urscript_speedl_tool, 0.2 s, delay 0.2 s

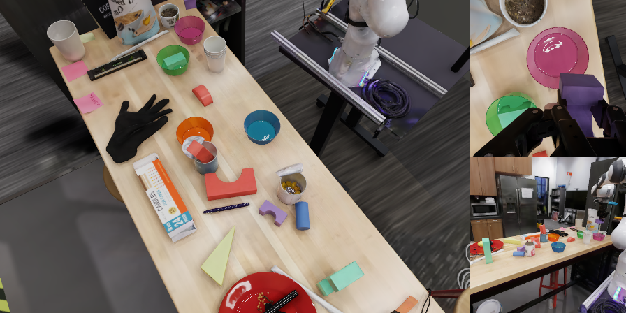R -162 772 1016, 1 100 3, 96 -2 26, 30. Camera 976, 0 89 45, 100 0 0

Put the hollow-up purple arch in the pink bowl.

speedl(in_tool([0.029, -0.007, 0.123, -0.02, -0.02, 0.04]), a=5)
rq_move(254)
